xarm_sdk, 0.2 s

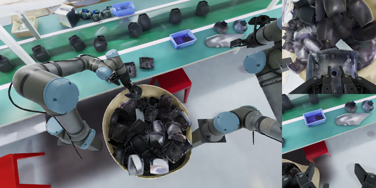R 367 -537 425, 47 0 -88, 0 -100 0, 88. L 271 68 87, -39 -33 -86, 55 66 -51, 19. Camera -239 13 1098, 43 -1 -90, -1 -100 0
right.set_servo_cartesian([367.0, -536.5, 424.8, 179.8, -27.8, -0.1])
right.set_gripper_position(850)
left.set_servo_cartesian([271.0, 67.8, 86.6, -149.4, -4.2, 137.8])
left.set_gripper_position(181)

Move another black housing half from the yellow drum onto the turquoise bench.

left.set_servo_cartesian([262.1, 97.7, 156.1, -149.4, -3.9, 137.8])
left.set_gripper_position(0)
